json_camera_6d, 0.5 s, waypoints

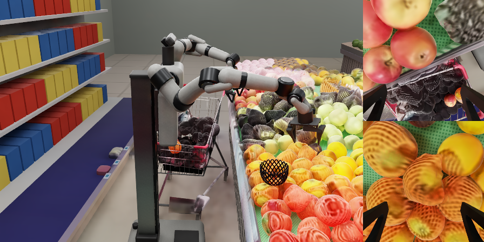R 498 80 1358, 19 90 39, 83 6 -55, 89. L 329 -142 2074, 12 86 49, -60 46 -66, 88. Base. Camera 628, 0 -94 -34
{"right": {"position": [0.498, 0.080, 1.358], "rotation": [0.522, -0.435, 0.733, 0.830, 0.063, -0.554], "gripper": 0.089}, "left": {"position": [0.329, -0.142, 2.074], "rotation": [0.792, 0.211, -0.574, -0.598, 0.457, -0.658], "gripper": 0.088}, "base": [0.000, 0.000, 0.000]}

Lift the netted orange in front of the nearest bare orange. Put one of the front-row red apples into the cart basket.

{"right": {"position": [0.498, 0.080, 1.358], "rotation": [0.523, -0.435, 0.733, 0.830, 0.064, -0.554], "gripper": 0.090}, "left": {"position": [0.347, -0.140, 2.073], "rotation": [0.806, 0.201, -0.556, -0.577, 0.476, -0.664], "gripper": 0.090}, "base": [0.000, 0.000, 0.000]}
